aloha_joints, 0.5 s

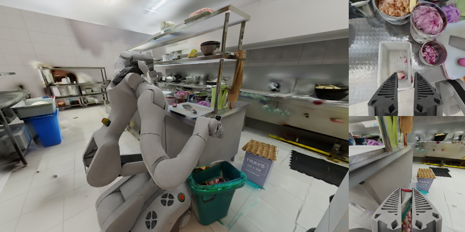R joints -87 -36 37 -147 56 -57 3, 476 -282 -80, 81 27 -52, 30 -95 -3, 35. L joints -111 53 165 -73 -66 68 -65, 485 519 130, 23 -10 -97, -25 -97 4, 60. Camera -283 -690 352, 60 72 -34, 77 -64 -1
[-1.938, 0.927, 2.873, -1.266, -1.157, 1.188, -1.126, 0.50, -1.510, -0.636, 0.647, -2.562, 0.972, -1.003, 0.045, 0.29]

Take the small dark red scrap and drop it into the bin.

[-1.927, 0.978, 2.893, -1.258, -1.131, 1.167, -1.078, 0.54, -1.446, -0.631, 0.547, -2.484, 0.955, -1.068, -0.084, 0.24]
